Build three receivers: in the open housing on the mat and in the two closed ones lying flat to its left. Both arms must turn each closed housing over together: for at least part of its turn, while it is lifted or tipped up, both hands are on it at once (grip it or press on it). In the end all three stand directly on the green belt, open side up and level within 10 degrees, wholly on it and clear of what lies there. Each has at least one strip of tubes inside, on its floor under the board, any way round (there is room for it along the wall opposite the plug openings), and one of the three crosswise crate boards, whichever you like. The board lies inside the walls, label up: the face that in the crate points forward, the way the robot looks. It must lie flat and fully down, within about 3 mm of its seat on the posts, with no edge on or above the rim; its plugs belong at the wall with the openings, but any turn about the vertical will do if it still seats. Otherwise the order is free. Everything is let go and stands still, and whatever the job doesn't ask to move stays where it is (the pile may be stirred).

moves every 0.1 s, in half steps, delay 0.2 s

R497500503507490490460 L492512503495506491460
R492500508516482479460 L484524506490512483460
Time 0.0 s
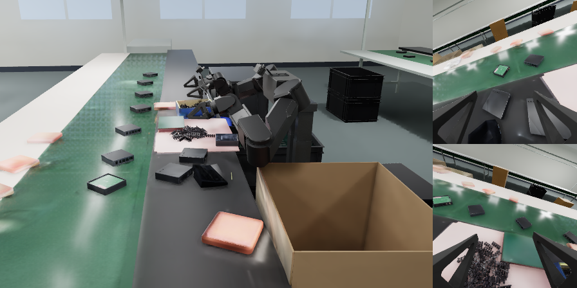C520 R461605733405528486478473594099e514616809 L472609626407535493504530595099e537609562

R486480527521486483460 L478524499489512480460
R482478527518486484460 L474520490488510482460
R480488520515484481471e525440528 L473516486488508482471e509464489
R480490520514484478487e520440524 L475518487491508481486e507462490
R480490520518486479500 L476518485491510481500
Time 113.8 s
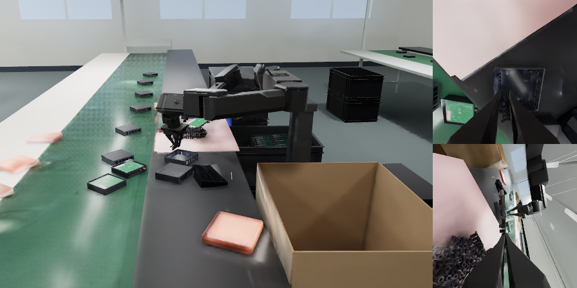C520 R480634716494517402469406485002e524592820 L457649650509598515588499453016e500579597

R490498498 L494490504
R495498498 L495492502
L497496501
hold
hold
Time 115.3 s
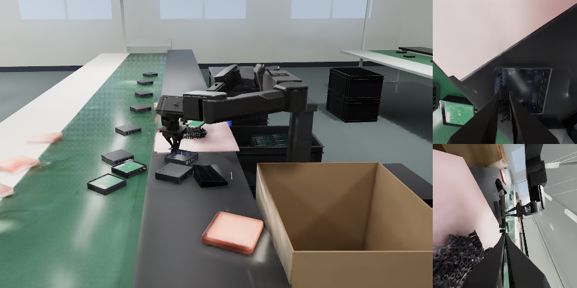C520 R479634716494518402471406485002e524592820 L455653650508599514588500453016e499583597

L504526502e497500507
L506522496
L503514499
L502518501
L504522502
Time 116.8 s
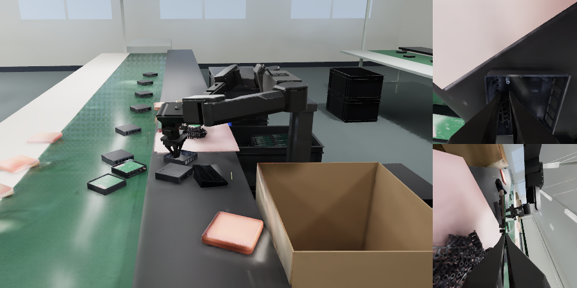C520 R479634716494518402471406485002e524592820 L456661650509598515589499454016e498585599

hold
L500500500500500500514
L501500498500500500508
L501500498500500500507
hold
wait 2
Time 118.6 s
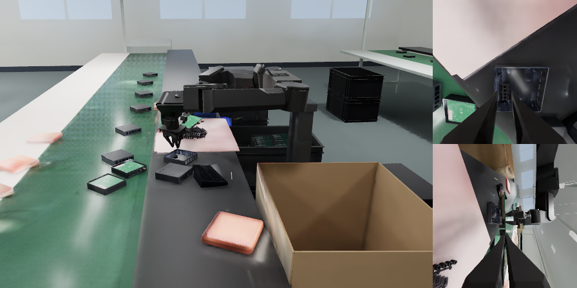C520 R465629698515524404489404474002e501591800 L456650650509598516588500452024e500573599

R456494428497484516499 L505458465511496496500e524466476
R455502434495490515499 L511458457506498496500
R455512445496492514499 L514470458510498493500
R460520443495492515499 L513468460511498494500
R462526437494494515499 L509464465516496494500
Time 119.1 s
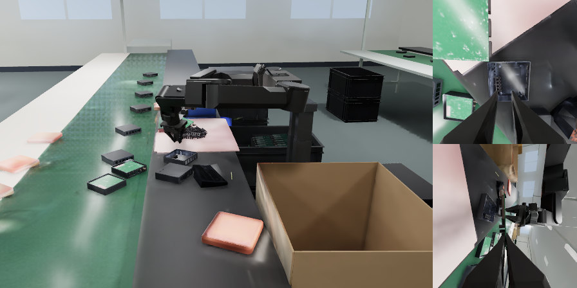C520 R454627683523525406507403476002e490593786 L459641642514596523587499452024e504569594

R469530438492494512499 L508470462514496493500e524478476
R472534439492496512499 L510466458512496492500
R473532447492496512499 L511462461509498495500
R481530454494496508499 L515470472509498495500
R482526466496498505499 L514486473504498495500
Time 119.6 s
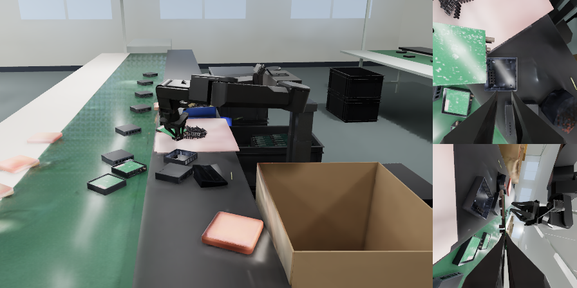C520 R447632667526522406522404484002e483598771 L461630635518592536588501452024e509565589

R496526479 L508496482
R505528489 L504502491
R512528492498500499499 L505506494e502468516
R516526489 L505506494e502460521
R518526488 L508502488495500498500
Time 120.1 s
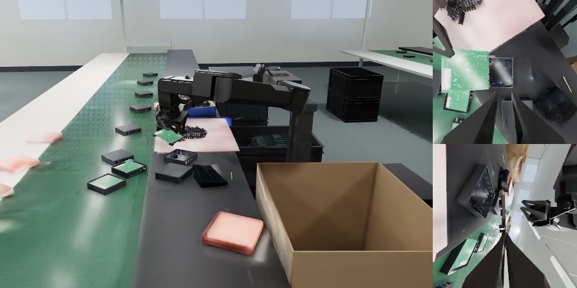C520 R445636662526521406526404486002e481602763 L462629633519590539588502453024e512561587

R518524488 L504502506
R517524490 L500504509
R520524489500496500499 L501508503e497476523
R519522491 L503506499e498474523
R516520494 L503496493
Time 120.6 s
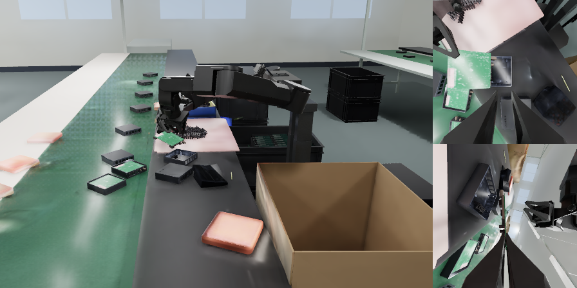C520 R446638660525520405527405487002e481604762 L462629632519590539588501453024e513557589

R512516497 L495486502
R510516498 L497494503
R510516498
R510514498
R507508499
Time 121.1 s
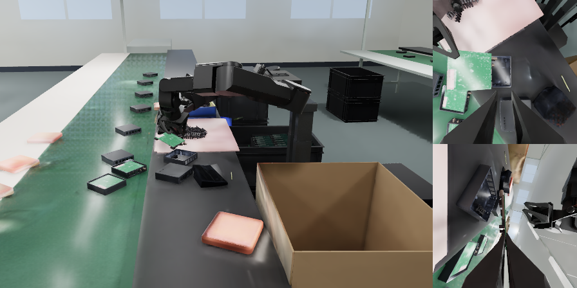C520 R448639660526520405527405487002e481605762 L463629631520591537588500453024e512555591

R504502500
hold
hold
hold
hold
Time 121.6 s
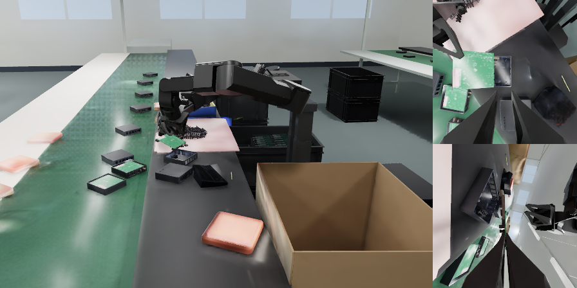C520 R448640659527520406526404487002e481606762 L463629631520591537588500453024e512554591

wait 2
R511510494
R523518488
R532522486
R527518488
R519510491
R514504493
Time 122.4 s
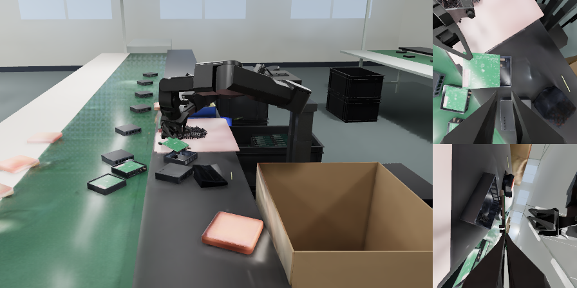C520 R453644657526520406526404487002e482607762 L463629631520591537588500453024e512554591

R516506494
R516508494
R512508497
R507508499
R502512501
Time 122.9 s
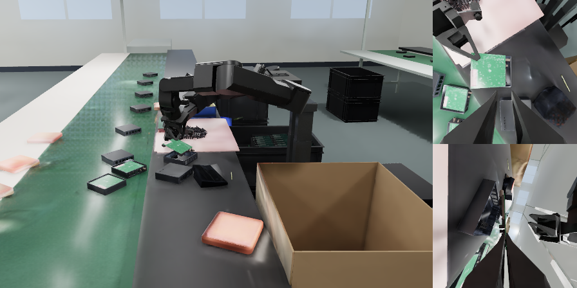C520 R456645655527520406527404487002e482608761 L463629631520591537588500453024e512554591

R500510500
R498506499
R496502500
R496500500
R496500500
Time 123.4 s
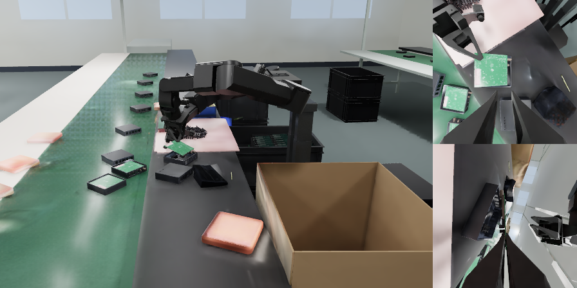C520 R457646655527520406526404487002e482609761 L463629631520591537588500453024e512554591

hold
R494504499
R492508499501500503499
R492514499
R495514502
R497516503
R495516502
R496514500
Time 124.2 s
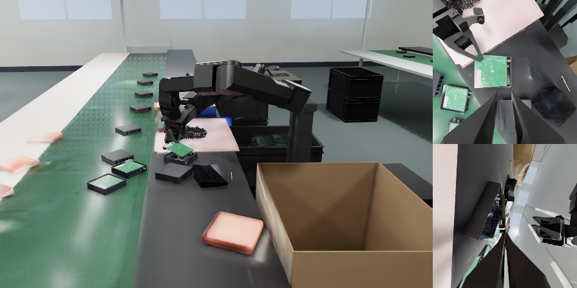C520 R456648655527520406528405487002e482610760 L463629631520591537588500453024e512554591

R496514498
R501514498
R505514498
R510514498
R514516498
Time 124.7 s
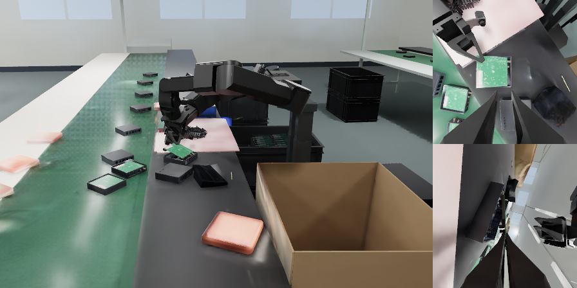C520 R456649654527520406528405488002e482611759 L463629631520591537588500453024e512554591

R516510498
R517504497
R516502494
R516504494
R516504494
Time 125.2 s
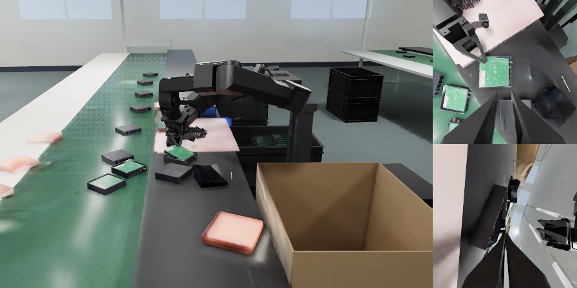C520 R458651653526521406528405487002e482612759 L463629631520591537588500453024e512554591

R512504497
R510502498
R507502499
R507502499
R505502498
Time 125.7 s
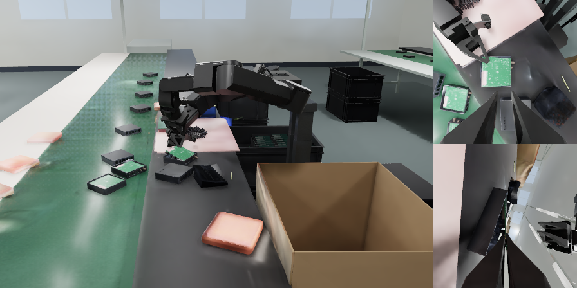C520 R459652652526521406528405487002e482612759 L463629631520591537588500453024e512554591

R507502499
R504502500
R504500500
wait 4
R500500500500500500514 L500500500500500500508
R500500500501500498509 L500500500500500500508
